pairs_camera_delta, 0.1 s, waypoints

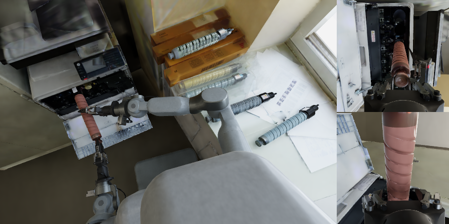R -433 4 879, -95 8 29, -30 -16 -94, 76. L -340 147 826, -26 -91 33, 0 -35 -94, 33. Camera 839, 0 -35 -94

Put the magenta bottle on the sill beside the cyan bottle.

R: rotation rx=-0.3 ry=+0.8 rz=+0.3 grip=-41 | L: position x=+0 y=+0 z=+0 rotation rx=-0.1 ry=-0.1 rz=-0.1 grip=-33
